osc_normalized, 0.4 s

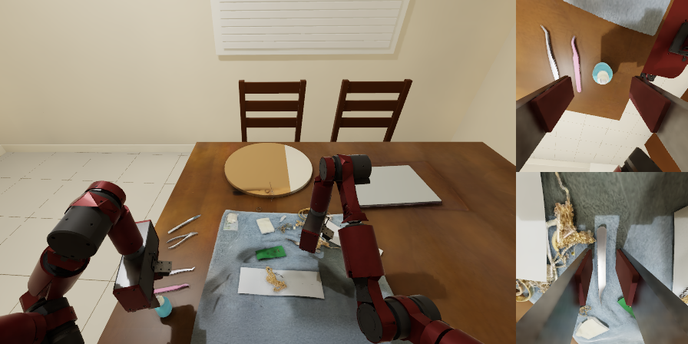R 543 -158 30, -1 1 -100, -91 42 1, 25. L 375 242 102, -2 -2 -100, -98 -20 2, 61. Base. Camera 91 0 662, 79 0 -61, -1 -100 -1

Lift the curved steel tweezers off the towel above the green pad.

[-0.006, 0.000, -0.064, 0.000, -0.001, 0.004, 0.47, 0.000, 0.000, 0.000, 0.000, 0.000, 0.000, -0.30, 0.000, 0.000, 0.000]
